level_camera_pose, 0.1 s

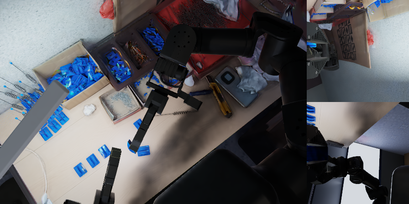R -55 775 53, -44 30 -85, -5 -95 -31, 30. L -108 749 29, 24 -17 96, 17 -96 -21, 29. Camera 943, 0 97 23, 100 0 0
R486694263456530415495405469030 L473687257524483596517404479029

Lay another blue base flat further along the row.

R484689265458515411512403478025 L473687257524483596517404479030
